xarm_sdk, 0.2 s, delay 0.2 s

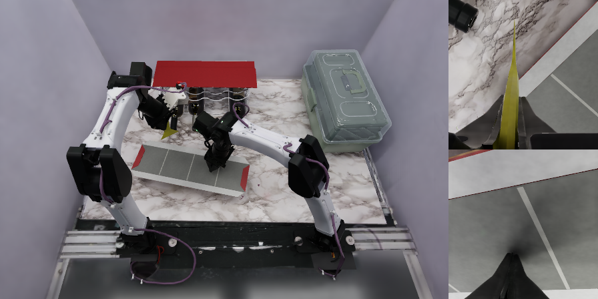R 245 79 82, 5 12 -99, -52 -85 -13, 0. L 374 251 173, 23 -38 -90, -87 -49 -2, 7. Camera -110 43 852, 49 -1 -87, -1 -100 0
right.set_servo_cartesian([245.3, 78.6, 81.9, -172.6, 1.1, -31.4])
right.set_gripper_position(0)
left.set_servo_cartesian([374.4, 251.4, 173.2, -179.0, -26.3, -60.9])
left.set_gripper_position(71)

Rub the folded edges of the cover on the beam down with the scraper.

right.set_servo_cartesian([243.2, 72.2, 70.7, -175.1, -0.3, -31.4])
left.set_servo_cartesian([387.5, 241.7, 171.1, -182.4, -23.1, -56.2])
left.set_gripper_position(0)
